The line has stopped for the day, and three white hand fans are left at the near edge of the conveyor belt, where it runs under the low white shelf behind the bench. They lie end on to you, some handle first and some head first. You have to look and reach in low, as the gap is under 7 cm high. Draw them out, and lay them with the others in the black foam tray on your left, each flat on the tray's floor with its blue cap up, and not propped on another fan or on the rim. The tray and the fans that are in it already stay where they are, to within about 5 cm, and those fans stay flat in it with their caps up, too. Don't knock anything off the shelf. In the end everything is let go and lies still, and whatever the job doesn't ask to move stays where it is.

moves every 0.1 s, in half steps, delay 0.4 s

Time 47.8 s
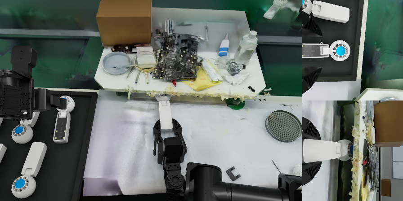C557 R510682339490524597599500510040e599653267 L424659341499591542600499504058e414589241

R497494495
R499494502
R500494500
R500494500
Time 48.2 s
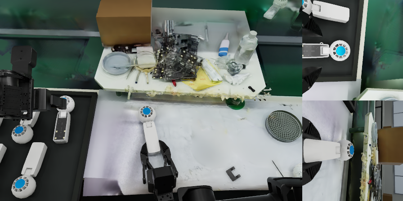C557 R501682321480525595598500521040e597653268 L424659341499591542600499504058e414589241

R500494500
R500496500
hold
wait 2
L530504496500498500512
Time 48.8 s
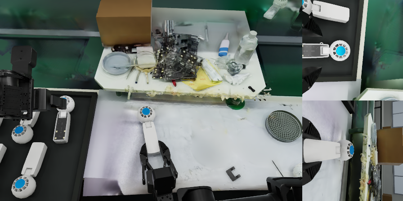C557 R501682321480524595598500521040e596653268 L424659341499591542600499504058e414589241

L560508491500496500512
L569510489498498499510
L565508490
L572506492500498500500
L579508490501496498500
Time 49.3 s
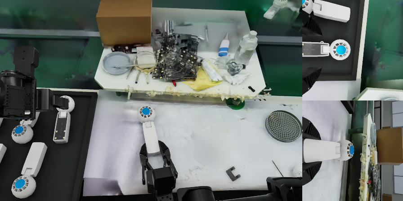C557 R501682321480524595598500521040e596653268 L428659341497591542600500506063e414589241

L553506493
L552506493e507524504
L562506492502496501500e511530507
L584510489
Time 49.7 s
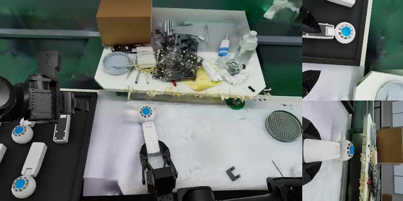C557 R501682321480524595598500521040e596653268 L441661339496591542600501509070e415593241

L554506491
L552504493498498499500
L560506491
L584510489501498498500
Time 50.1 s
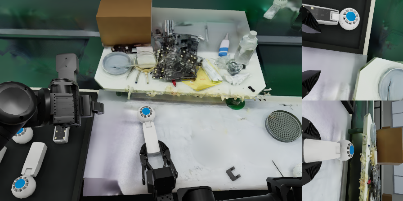C557 R501682321480524595598500521040e596653268 L452662338495591542599501511070e417597242

L550508490
L553508489
L560508491500496500500
L580512486
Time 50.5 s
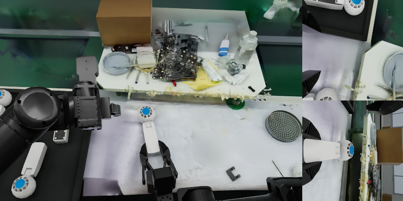C557 R501682321480524595598500521040e597653268 L464663336494591542599501514070e420600245

L553510489498498499500
L548512490
L558516491500496500500
L576522487500496500500
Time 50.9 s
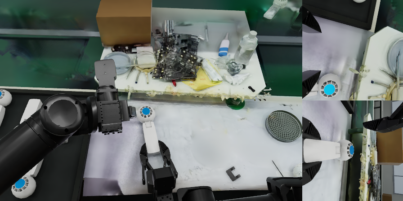C557 R501682321480524595598500521040e597653268 L475664335493590542599501516070e424603248

L551516489e520492518
L542530490e516490517
L536538497
L544546491498500499500
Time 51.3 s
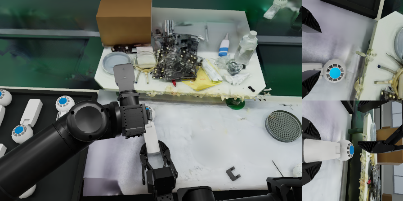C557 R501682321480524595598500521040e597653268 L486667333491591542598501519070e429606252

L531536494
L516532496
L504530499e505494505
L499530498e501490504
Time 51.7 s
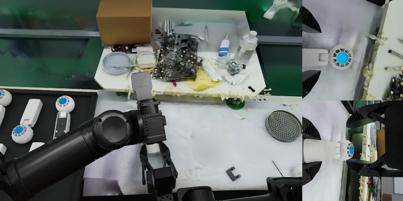C557 R501682321480524595598500521040e597653268 L496673332491591542598501519070e434607255

L496520501
L498518501
L500516500
L502518499
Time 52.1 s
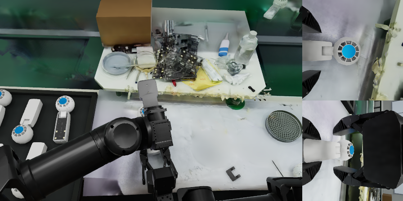C557 R501682321480524595598500521040e597653268 L499679331492591541598500520070e436609256

L502518501
L500514500e503492505
L500508500e501490504
hold
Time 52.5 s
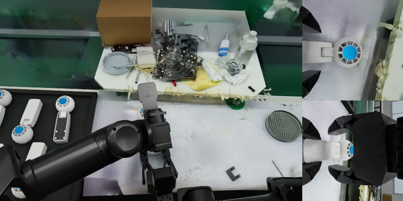C557 R501682321480524595598500521040e597653268 L498682331491591541598501520070e437609256

hold
hold
hold
R500500500500500500539 L500500500500498500460
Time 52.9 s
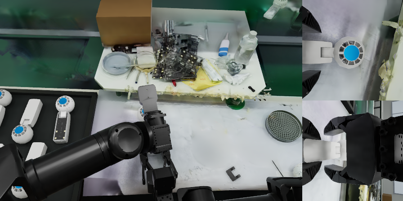C557 R501682321480524595598500521040e597653268 L498685331491591541598501520070e437609257

R500500500500500500539 L500500500500498500460
R500500500498500499535 L501500498500500500460
R500502500498500499519 L499500498500500500460
R499502502501500498506 L499502498500500500461
L498500499500500500461
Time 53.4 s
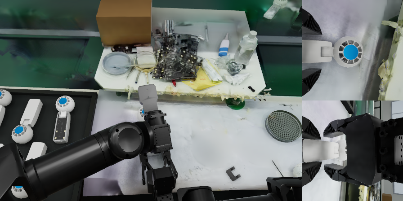C557 R501681321480524595598500521050e597653268 L499684332491591541598500520054e437609257

L498500499500500500461
hold
hold
hold
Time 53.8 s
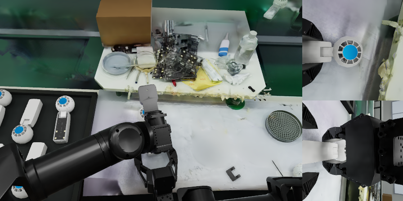C557 R501681321480524595598500521078e597653268 L499684331491591541598500520040e437608257

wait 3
L501466496
L500430492
L489400489
L472396480502504499490
L453428473502506501490
L445458473504506501490
L440478468502506501490e443462456
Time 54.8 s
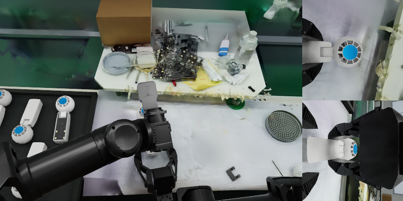C557 R501682321480524595598500521078e596653268 L498677329491591540598501520040e434606256

L440484470501506498490e446462455
L433490470502506501490
L434496468502506501490
L464496480
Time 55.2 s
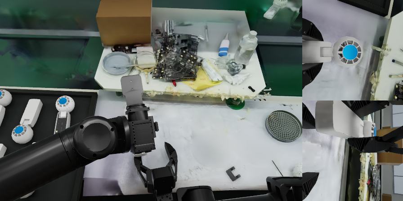C557 R501682321480524595598500521078e596653268 L488665323492591541599501517040e424599249

L463496482500504500490
L451496475500506500490
L431496471502506501490
L463496482
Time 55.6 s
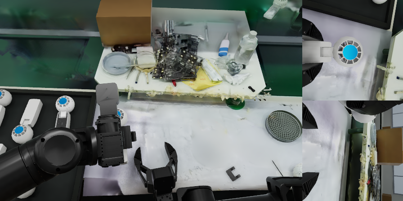C557 R501682321480524595598500521078e596653268 L475664317494591541599501513040e414595239

L461496482
L451496475500506500490
L431496470502506501490
L463496484
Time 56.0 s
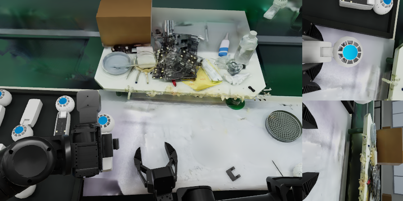C557 R501682321480524595598500521078e596653268 L465664312496591541600500510040e408593230

L463498482500504500490
L451496475500506500490
L429496471502504501490
L461496483
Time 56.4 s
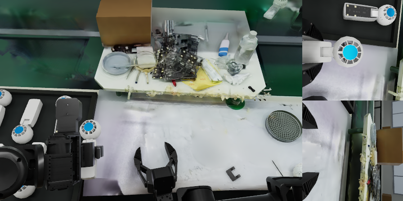C557 R501682321480524595598500521078e596653268 L455664307497591542600500506040e403592220

L463502484502504501490
L454508478502506501490
L433512472500504500490
L452530479
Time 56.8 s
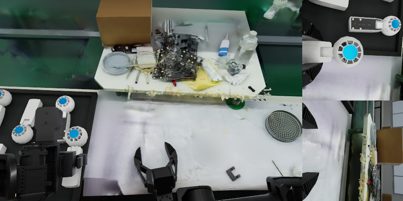C557 R501682321480524595598500521078e596653268 L445665301498591542600500503040e400590211

L466542489502502501490
L482548489e500524485
L484540490e501522490
L491522496
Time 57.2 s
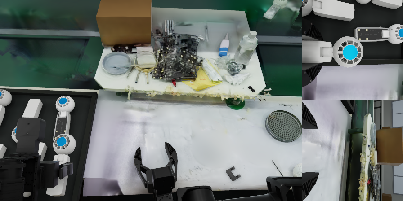C557 R501682321480524595598500521078e596653268 L436668297500591542600500499040e399591203

L496516501
L498516506
L501520504
L503518503
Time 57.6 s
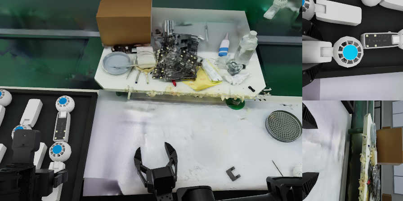C557 R501682321480524595598500521078e596653268 L432676294501591542600500498040e399594199

L503514503
L501514504
L503514505
L503512505
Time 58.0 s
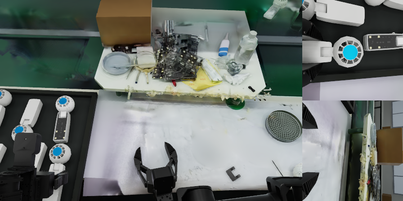C557 R501682321480524595598500521078e596653268 L431679294500591542600501498040e399595199

L503506503
L501502504
L501500504
L501500502
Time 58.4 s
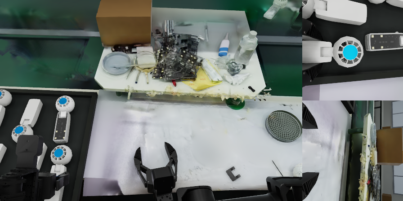C557 R501682321480524595598500521078e596653268 L431682294500591542600500498040e399596199

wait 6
L501500502500500500519
L501500502500500500519
L502500501500500500517
L501500498498500499508
hold
hold
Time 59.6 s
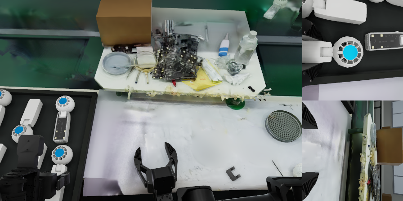C557 R501682321480524595598500521078e596653268 L431683295501590543600500498045e399596200

hold
hold
hold
hold
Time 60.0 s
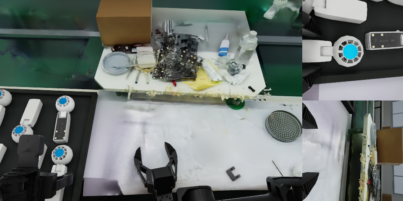C557 R501682321480524595598500521078e596653268 L431683294501591542600500498058e399596200

L498462499
L498422499
L496394507
L498392508
L498394506
L497394505
L494436507
